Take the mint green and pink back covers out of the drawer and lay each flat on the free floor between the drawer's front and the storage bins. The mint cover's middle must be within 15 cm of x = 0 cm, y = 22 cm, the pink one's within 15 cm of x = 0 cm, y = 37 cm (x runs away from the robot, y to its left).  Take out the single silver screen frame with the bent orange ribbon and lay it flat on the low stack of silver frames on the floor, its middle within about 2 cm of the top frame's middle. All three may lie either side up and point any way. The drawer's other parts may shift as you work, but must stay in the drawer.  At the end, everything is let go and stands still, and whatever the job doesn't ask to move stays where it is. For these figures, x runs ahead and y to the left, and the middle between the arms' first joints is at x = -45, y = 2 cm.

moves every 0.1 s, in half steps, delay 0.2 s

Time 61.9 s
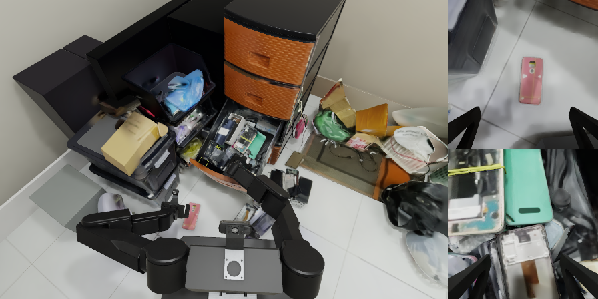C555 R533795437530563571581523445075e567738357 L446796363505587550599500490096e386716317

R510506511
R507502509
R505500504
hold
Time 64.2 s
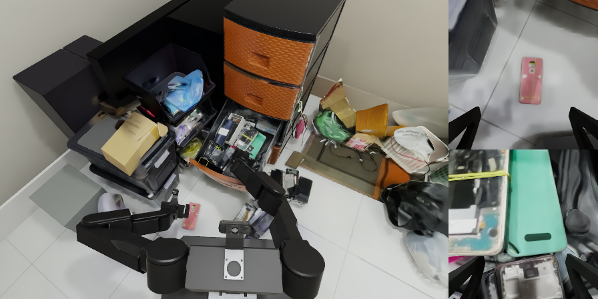C555 R537797448529558576582526449090e562733359 L446796363505587550599500490096e386716317

R530496515505504498506
R529498513
R524498510503502499500
R524502506504502500505
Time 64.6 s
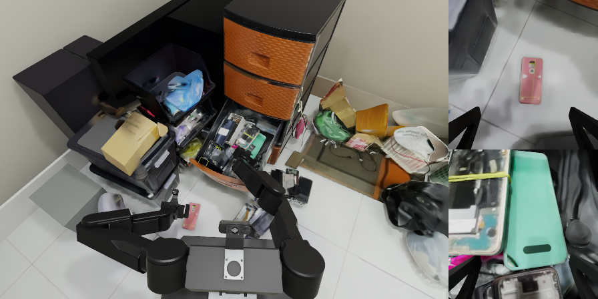C555 R540796450529557577582527449096e563733360 L446796363505587550599500490096e386716317

R520510498503502503505
R522514494
R524514495
R520518494
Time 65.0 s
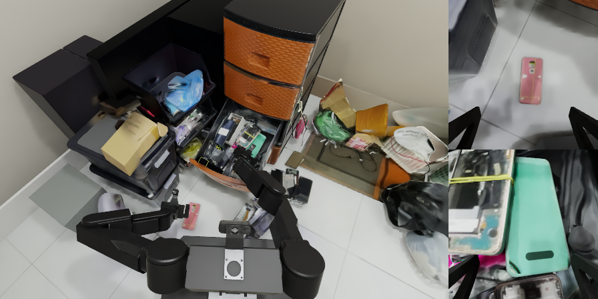C555 R540795452528555579582529451100e563733360 L446796363505587550599500490096e386716317

R518518493
R519518491
R519516491
R518516493
